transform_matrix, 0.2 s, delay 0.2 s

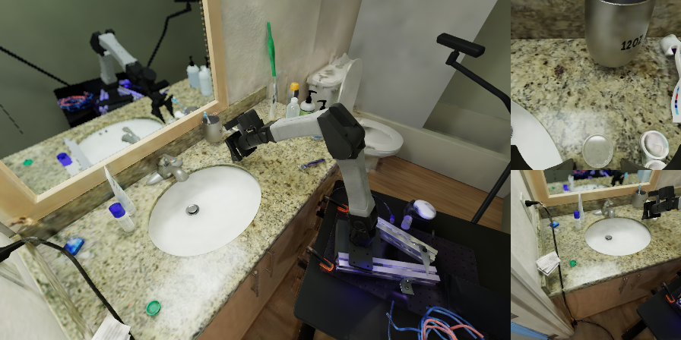R 495 -211 17, 69 -29 -66, -39 -92 0, 54. Camera 224 480 671, 20 -68 -70, -96 -28 0
matrix: 0.608 -0.390 0.692 0.495 -0.258 -0.921 -0.293 -0.211 0.751 0.000 -0.660 0.017; gripper: 0.054

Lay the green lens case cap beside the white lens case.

matrix: 0.567 -0.391 0.725 0.491 -0.238 -0.921 -0.310 -0.210 0.788 0.003 -0.615 0.055
